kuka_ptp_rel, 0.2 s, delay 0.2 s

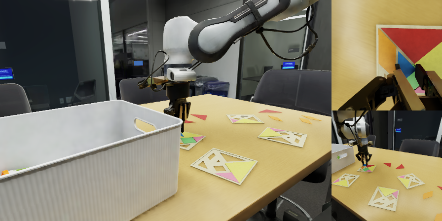R joints -40 48 69 -113 -53 120 -155, 557 213 40, 0 0 -100, 47 -88 0, 28. Camera 26 535 273, 86 -45 -26, -47 -88 -2

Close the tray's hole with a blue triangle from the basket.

PTP_REL {A1 -0.21, A2 1.43, A3 0.35, A4 0.11, A5 -1.78, A6 -0.47, A7 0.84}
GRIP(0.0)
